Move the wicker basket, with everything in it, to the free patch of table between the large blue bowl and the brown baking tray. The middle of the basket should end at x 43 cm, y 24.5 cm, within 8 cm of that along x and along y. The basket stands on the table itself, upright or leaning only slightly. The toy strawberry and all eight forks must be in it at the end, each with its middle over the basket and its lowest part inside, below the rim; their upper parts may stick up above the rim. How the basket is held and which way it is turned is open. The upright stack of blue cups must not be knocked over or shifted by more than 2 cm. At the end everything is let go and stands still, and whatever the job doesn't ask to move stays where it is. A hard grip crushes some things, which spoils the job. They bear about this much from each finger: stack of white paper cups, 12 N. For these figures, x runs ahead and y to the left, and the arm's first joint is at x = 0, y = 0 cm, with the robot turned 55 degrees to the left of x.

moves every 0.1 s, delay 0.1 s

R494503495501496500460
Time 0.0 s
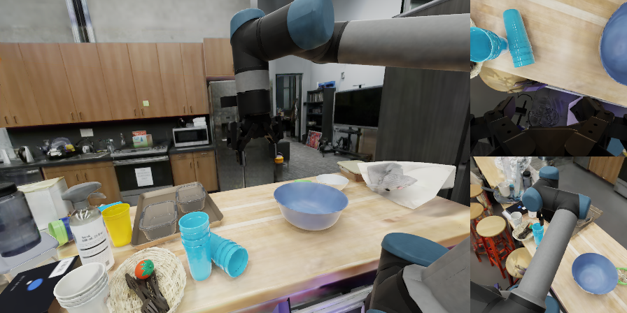C514 R512534358503600499587498549085

R488506490502491500460
R479513481504481500460
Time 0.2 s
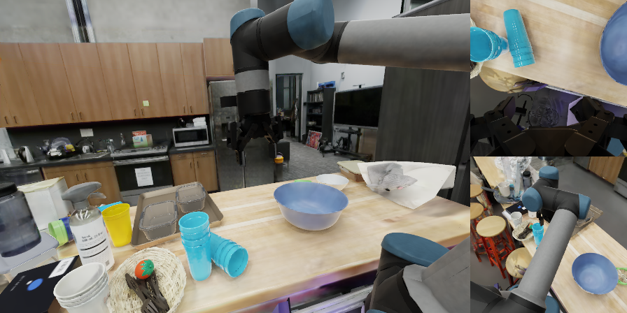C514 R511534358503600499587498550085

R472519474505472500490
R467525469507463501460
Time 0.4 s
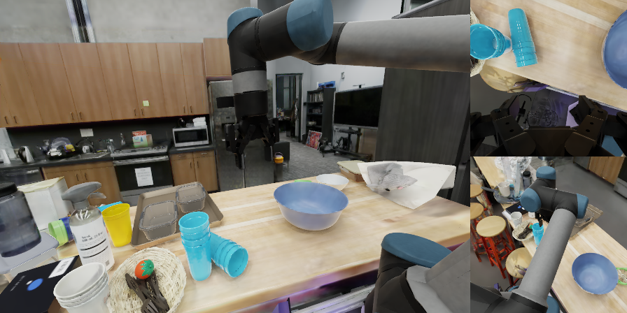C514 R509535356503600501583497555068

R465529466508457501467
R466531466509452501482
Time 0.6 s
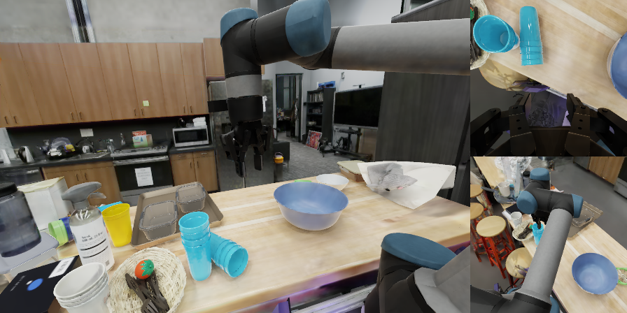C514 R505538352502600504575496567046

R467532467510450501483
R469533469510449501489
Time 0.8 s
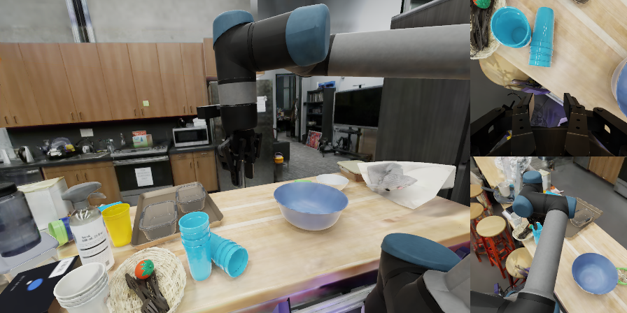C514 R501541348500600508560494580035

R471533471511448501500
R473533472511448500500
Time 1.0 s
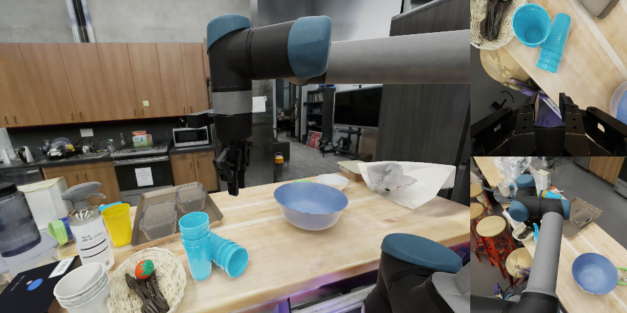C514 R497545345497599512542490590028

R474533473511448500500
R475534474511448500500
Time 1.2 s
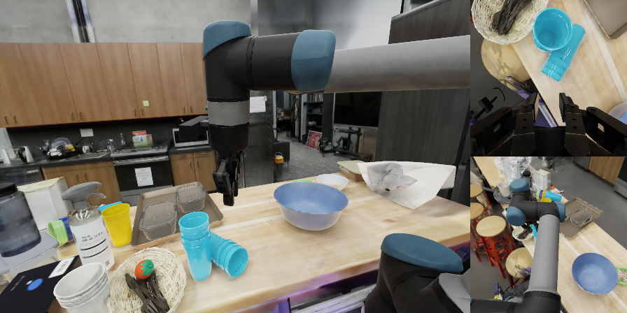C514 R493548341493599515522486597028

R475534474510448500500
R475535475510448501500
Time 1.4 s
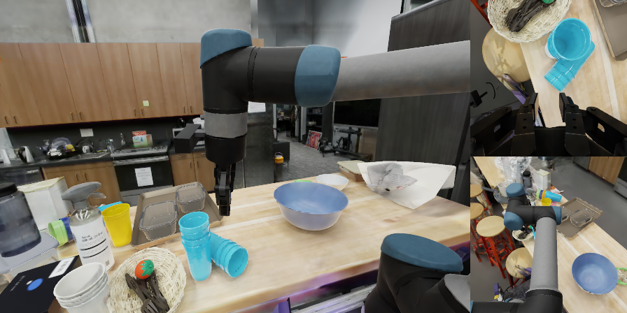C514 R490552338490598518500482598028

R475536475510448501500
R474537475511448501500
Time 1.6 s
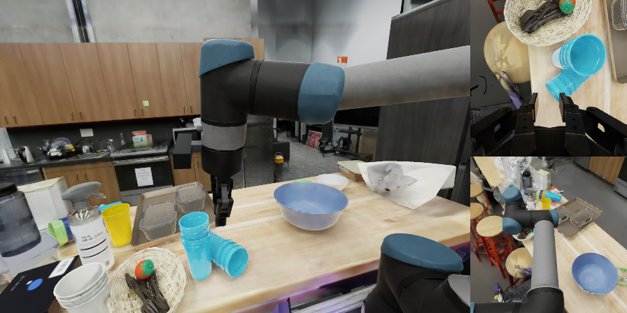C514 R487556335485597519479478595028

R474539474511448501500
R472541473511448501500
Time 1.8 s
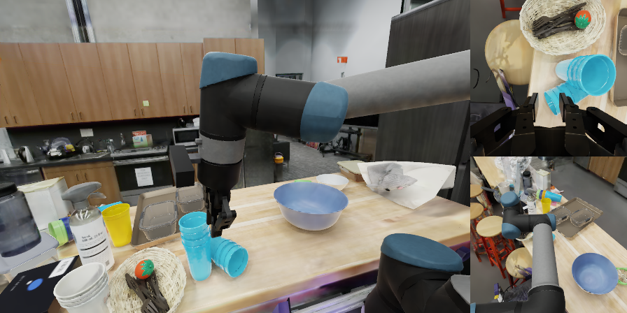C514 R483560333480596520459473587028

R471544472511448501500
R468547472510450500500
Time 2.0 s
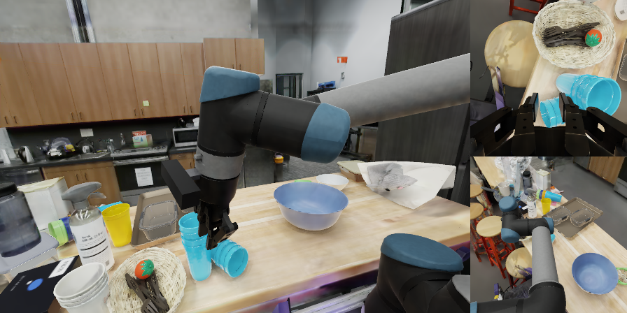C514 R480564330475595519442469575028

R466550472510452500500
R468547476507463500500
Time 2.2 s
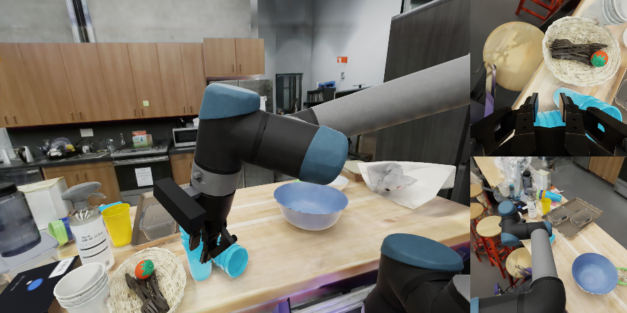C514 R476569326470594518427466560028

R471543479505474500500
R480531485503485500500
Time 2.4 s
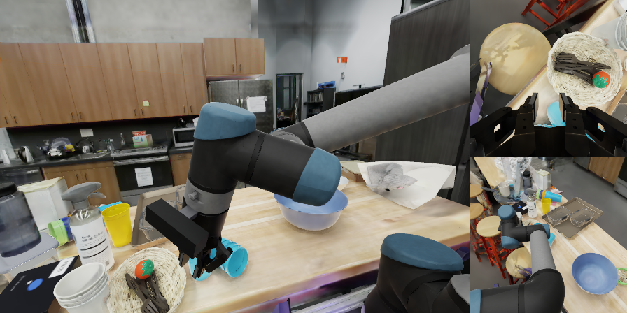C514 R471575323467593516418464545028

R488521490502492500500
R494513494501496499500
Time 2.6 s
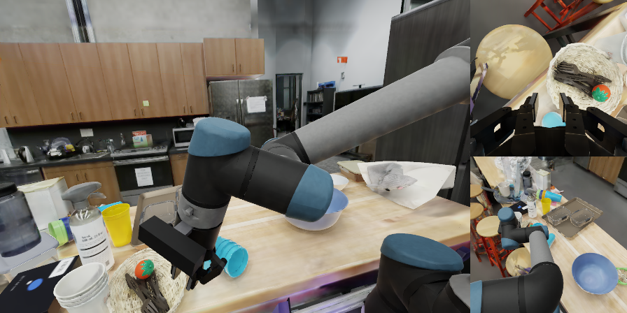C514 R468579321466593515415463538028

R498508497
R500506499
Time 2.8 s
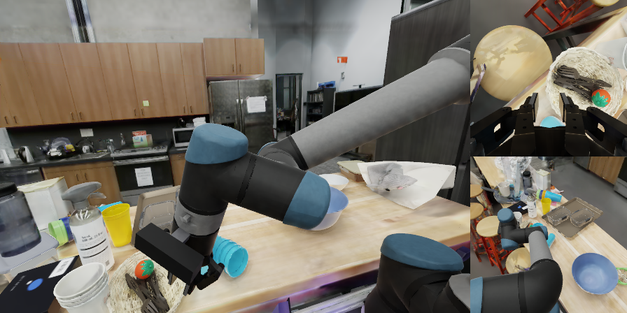C514 R467580321465593514415462536028

R501504499
R501503500
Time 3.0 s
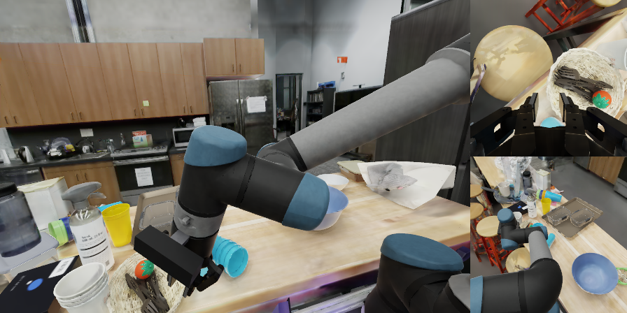C514 R467581320466593514414463536028

R501502500
hold
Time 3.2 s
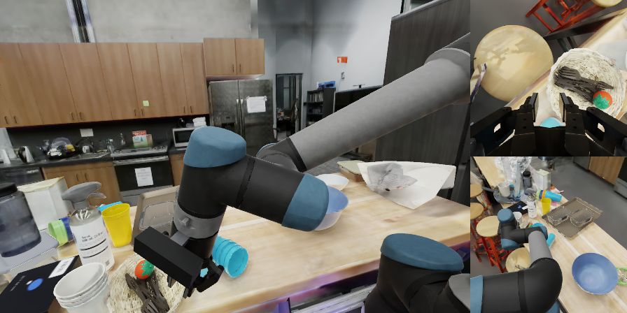C514 R467581320466593514414463535028

hold
hold
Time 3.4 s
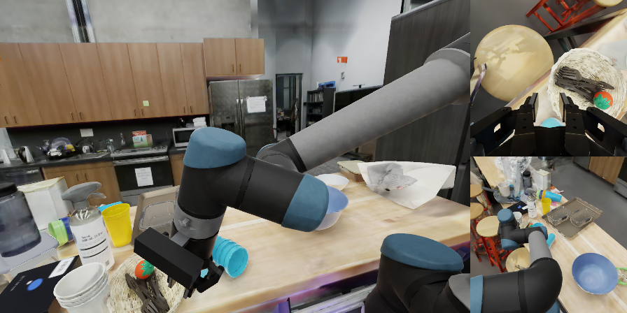C514 R467582320466593514414463535028

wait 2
R496507501
R493514503
R487526505
R483537507500501501500
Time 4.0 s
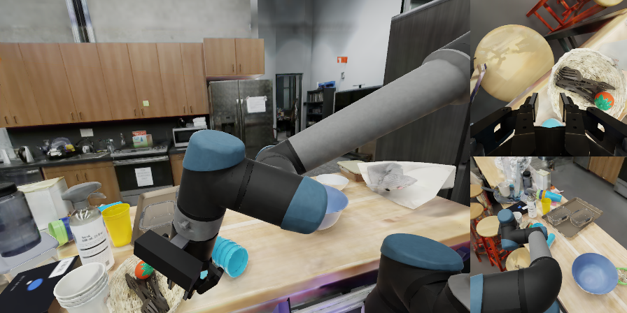C514 R467583321466593514414463535028

R482540507
R483540507
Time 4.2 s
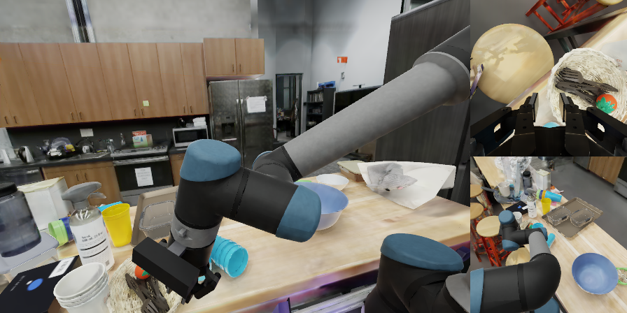C514 R465587321466593514414463535028

R486534506
R488529505
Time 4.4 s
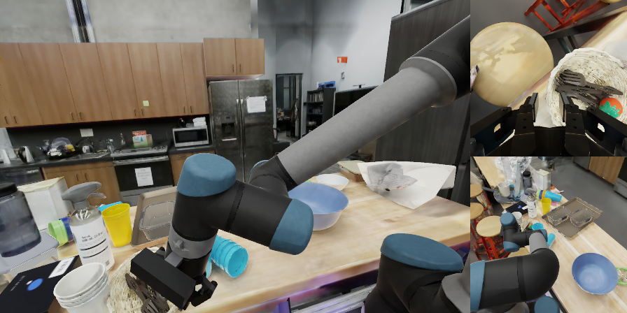C514 R463592322466593515414463536028

R491523504
R493519503
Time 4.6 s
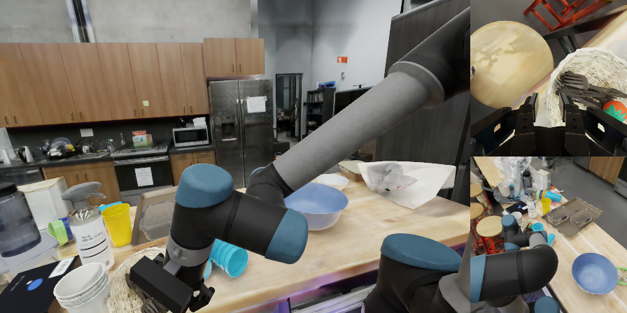C514 R461596323466593515414463536028

R495513502
R496508502
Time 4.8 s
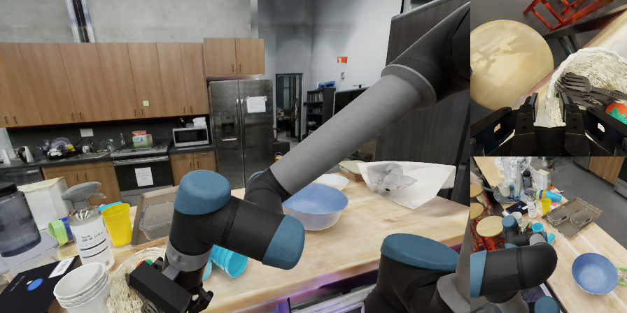C514 R461598323466593515414463536028

R498504501
R498502501
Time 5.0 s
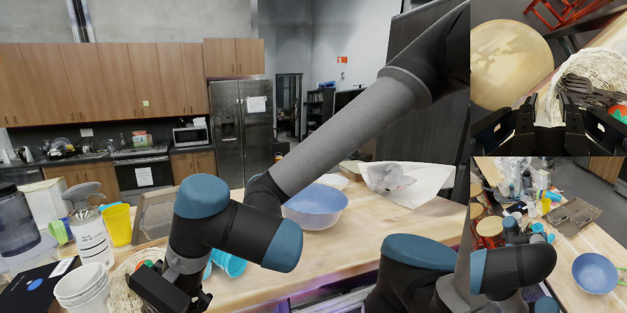C514 R460599323466593515414463536028

hold
hold
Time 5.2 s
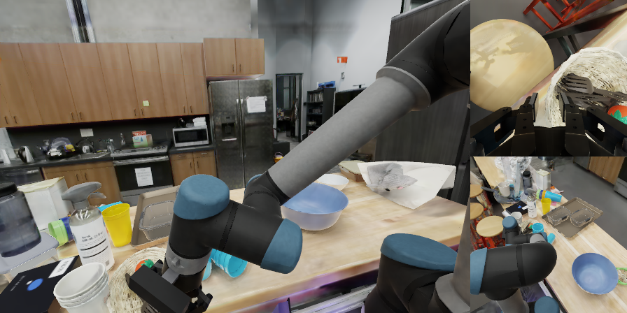C514 R460599323466593515414463536028

hold
hold
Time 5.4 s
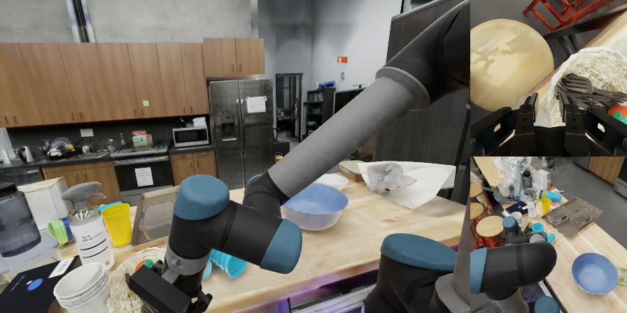C514 R460600323466593515414463536028

hold
hold
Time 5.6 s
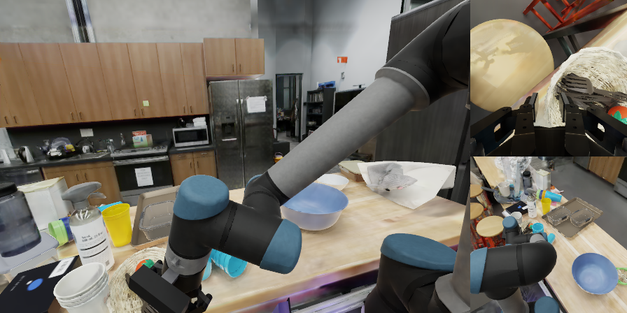C514 R460600323466593515414463536028

hold
hold
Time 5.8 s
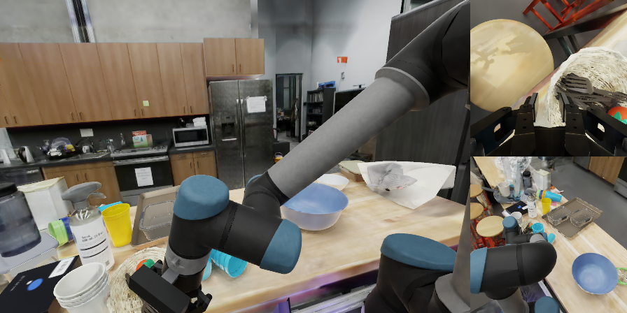C514 R460600323466593515414463536028

R500499500500501500472
R500499500500501500472
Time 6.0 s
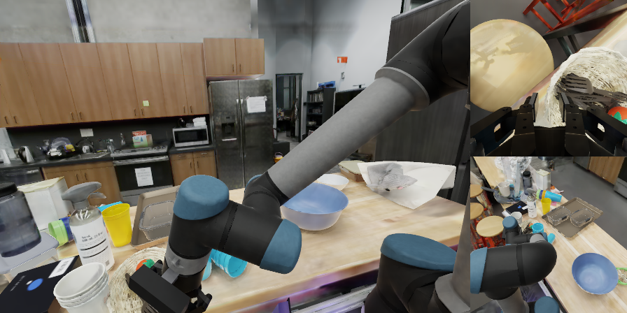C514 R460600323466593515414463536028

R500499500500501500472
hold
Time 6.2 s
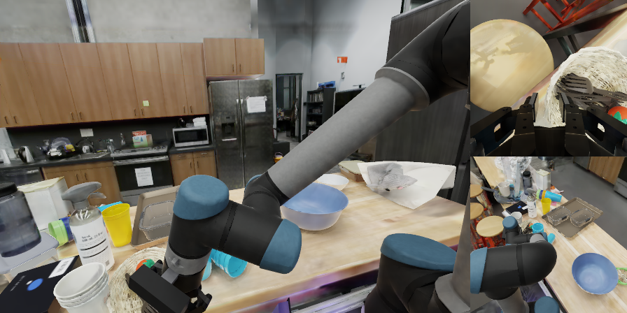C514 R460600324466593515415463536023

R500500500500500500482
R500500499500500500493
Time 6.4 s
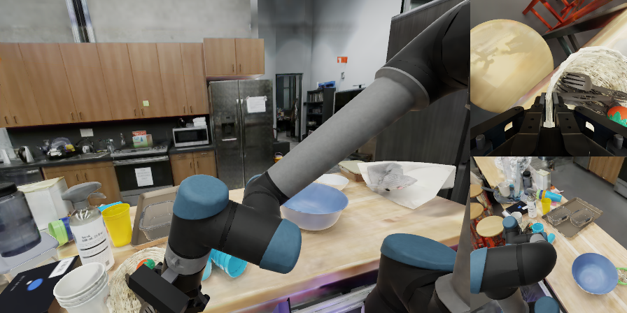C514 R460600324466593515415463537007

R500500499500500500493
R500500499500500500493
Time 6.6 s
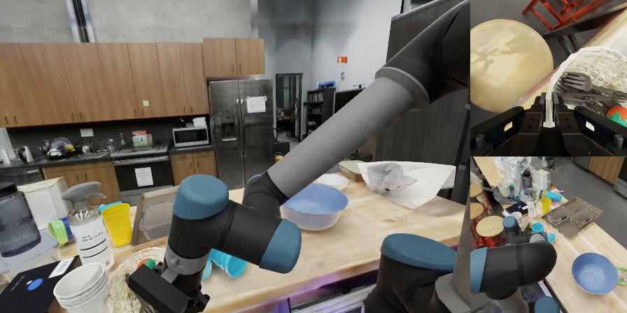C514 R460599323466593515415463537007

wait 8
R499498505
R498495510500502500493
R492492519500505500493
R486489526500508500493
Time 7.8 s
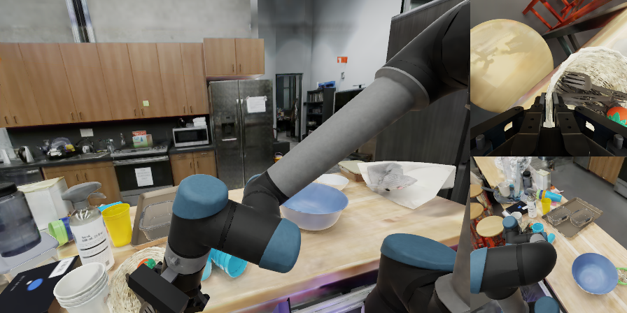C514 R460599324466593515415463537007

R476483534501514500493
R468479541501519501493
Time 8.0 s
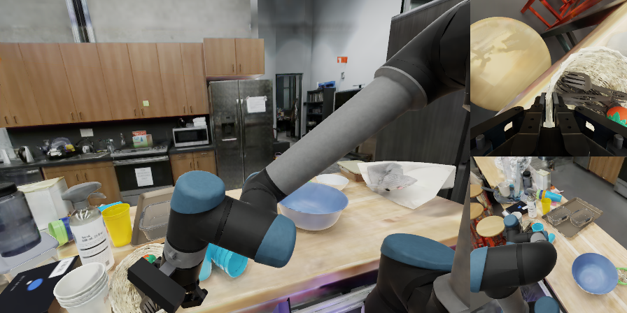C514 R458598327467593516416463540007

R462468546503526502493
R459458549504531502493
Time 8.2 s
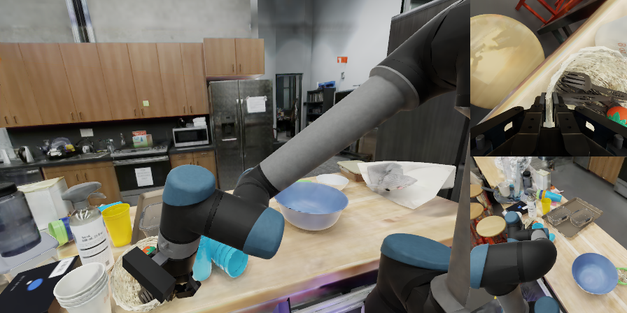C514 R455596331468593519419463545007

R461445550503536501493
R463435551502539501493
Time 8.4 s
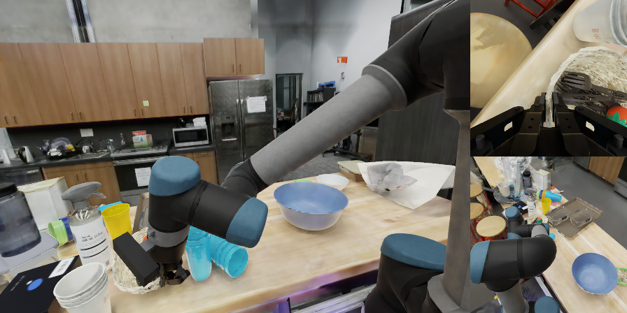C514 R450591337470592524426461554007

R470431549499538500493
R475429548497535500493
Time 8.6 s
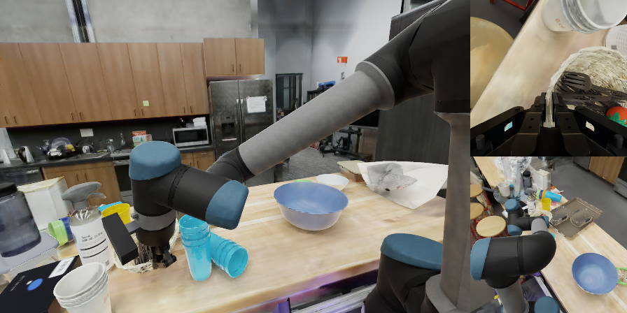C514 R445584343474592529435461565007

R482440542497527500493
R487452536497520500493
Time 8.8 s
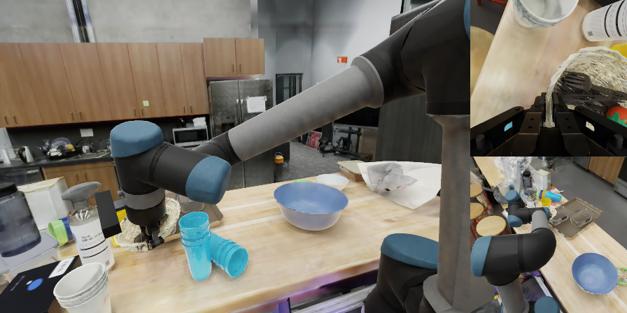C514 R442575348478592532446461575007

R492468525498513500493
R496481516499508500493
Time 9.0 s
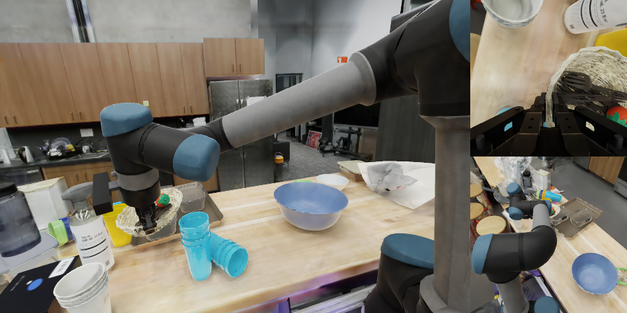C514 R440569353481593532453462580007

R498490510500504500493
R499495506
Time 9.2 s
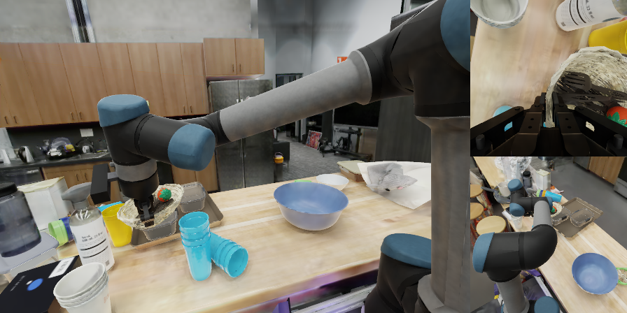C514 R439566355482593533456463582007

R500498504
R500499503
